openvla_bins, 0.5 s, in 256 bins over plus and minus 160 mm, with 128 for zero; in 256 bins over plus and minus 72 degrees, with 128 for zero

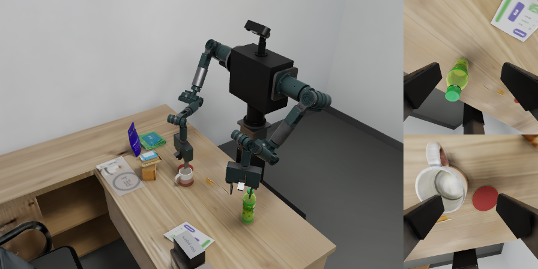R -105 155 2013, -4 77 63, -48 -57 67, 71. L 180 270 1637, -4 83 56, -96 -19 20, 80. Camera 1383, 0 -83 -56

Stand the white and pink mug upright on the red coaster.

128 141 131 129 128 128 125 128 128 128 128 128 128 255
